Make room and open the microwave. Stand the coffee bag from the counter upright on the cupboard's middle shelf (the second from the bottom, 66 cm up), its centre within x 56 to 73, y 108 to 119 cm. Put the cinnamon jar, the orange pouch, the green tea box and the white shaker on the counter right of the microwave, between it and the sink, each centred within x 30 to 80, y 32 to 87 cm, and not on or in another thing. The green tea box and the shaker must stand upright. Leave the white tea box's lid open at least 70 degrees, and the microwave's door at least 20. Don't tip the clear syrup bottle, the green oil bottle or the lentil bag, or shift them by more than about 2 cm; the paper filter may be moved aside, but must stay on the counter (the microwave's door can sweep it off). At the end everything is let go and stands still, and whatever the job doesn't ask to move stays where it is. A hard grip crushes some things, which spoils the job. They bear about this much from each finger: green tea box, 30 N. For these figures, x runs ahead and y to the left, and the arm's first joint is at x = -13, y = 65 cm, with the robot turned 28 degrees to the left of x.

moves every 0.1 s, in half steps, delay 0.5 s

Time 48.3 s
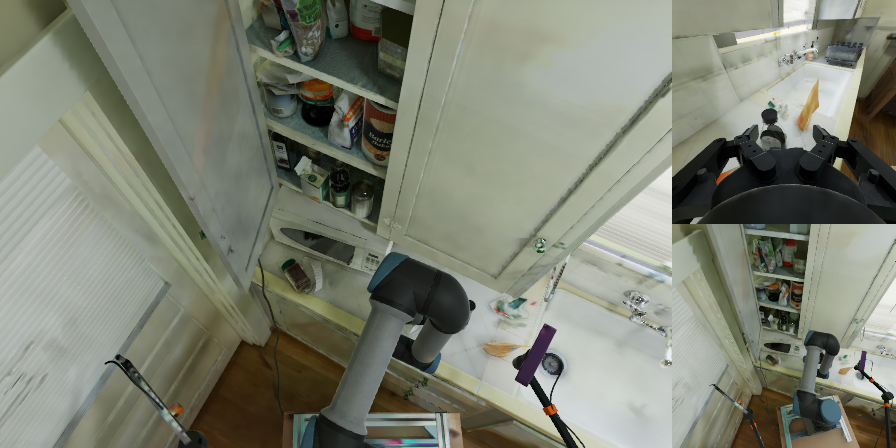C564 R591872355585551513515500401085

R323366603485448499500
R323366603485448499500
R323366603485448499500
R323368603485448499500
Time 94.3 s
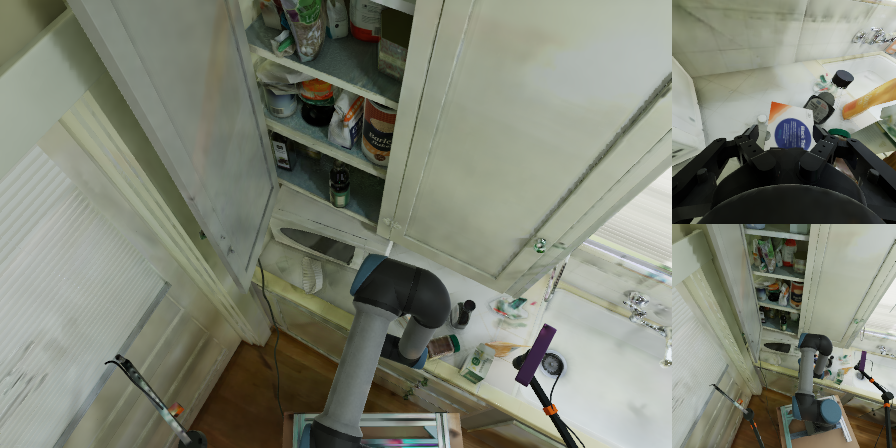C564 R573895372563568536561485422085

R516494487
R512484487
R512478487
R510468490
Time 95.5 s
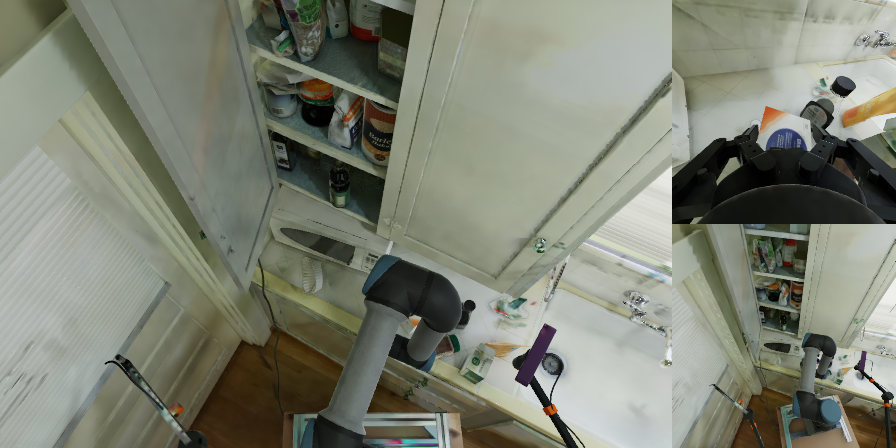C564 R579893372563568536561484423085

R486494523
R482526530
R482552532
R488554523
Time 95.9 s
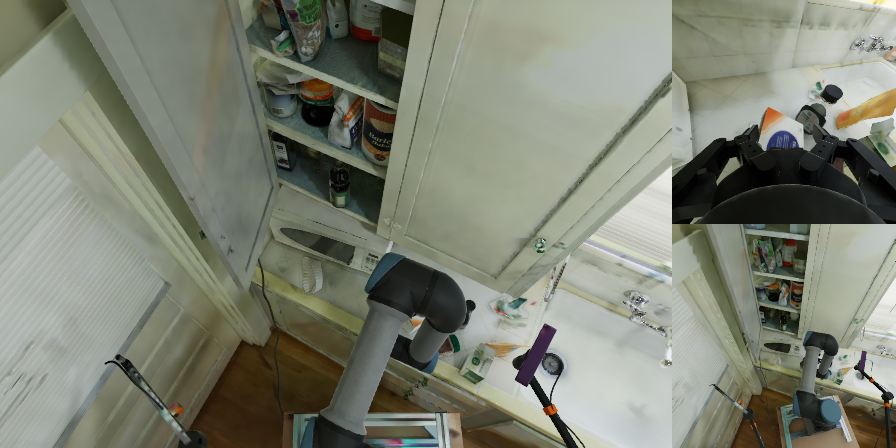C564 R580888370563568536561484423085

R494548511
R503524493500504500500
R510502478500508500500
R514476469500512500500
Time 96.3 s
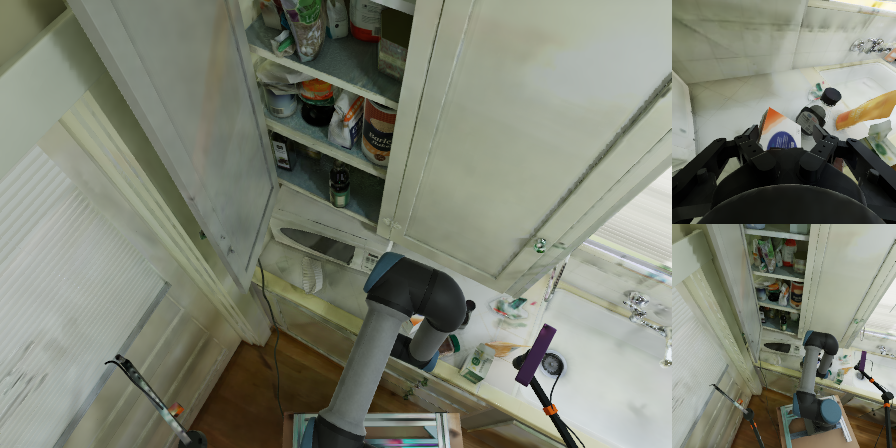C564 R579889373563568537561484423085

R517458464500514500500
R518446460500516500500
R522440457500518500500
R525440452500518500500
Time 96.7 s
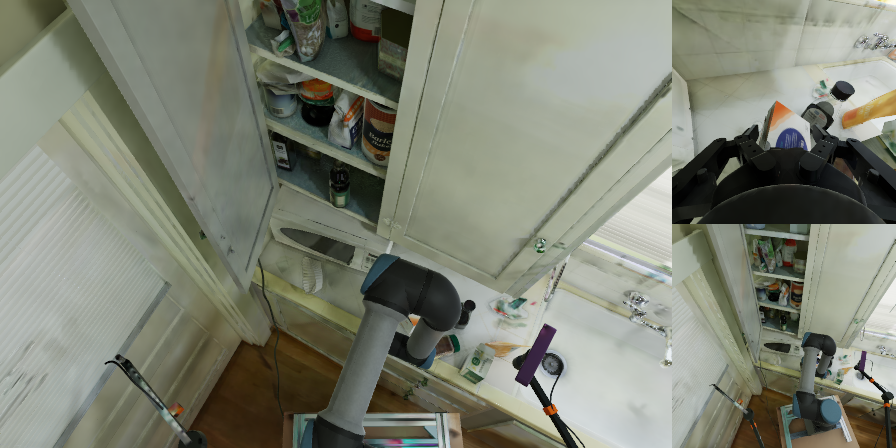C564 R578893373564568536561484422085

R528442447500518500500
R531448443500518500500
R535452438500518500500
R536460436500518500500
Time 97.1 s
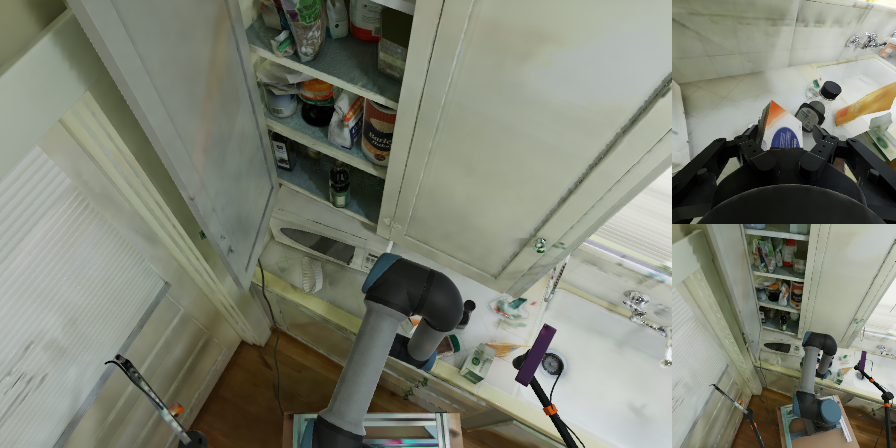C564 R581888368566568532556484419085

R538466433500518500500
R530476447502514500500
R521482463502510500500
R512488479502506500500
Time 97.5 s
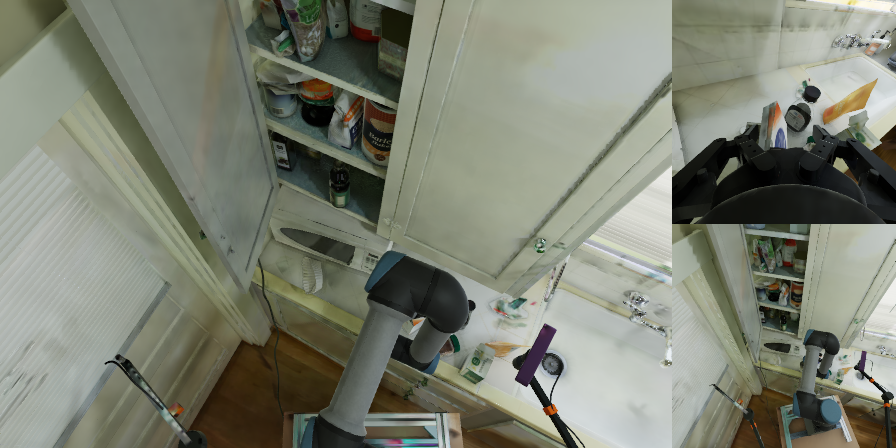C564 R584882362568568527550484415085

R508492488
R505494495
R504494497
R504496497
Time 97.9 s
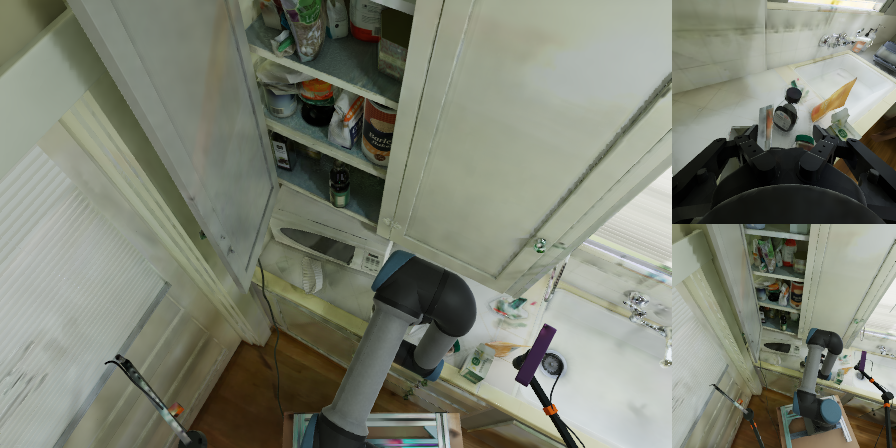C564 R587879356569568523545484412085

R502496500
hold
hold
hold
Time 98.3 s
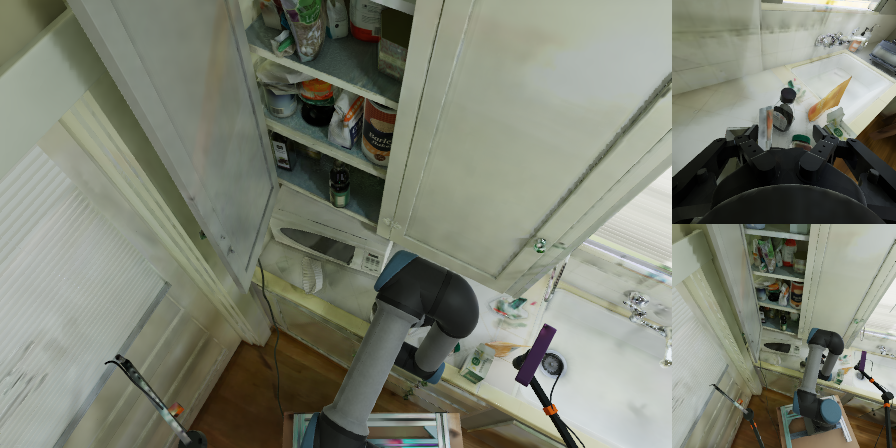C564 R588878355570568523544484412085

hold
hold
R492482500
R486460501
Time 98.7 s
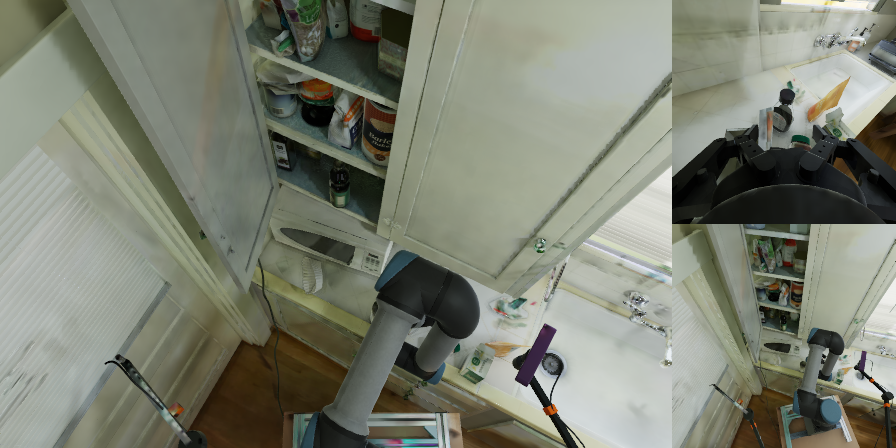C564 R588878354570568523544485411085

R467434509500496502460
R451414518500494502460
R412420548503482504460
R377432578505472505490
R347448604507462505460
R328460622507456507460
R318468630507452507460
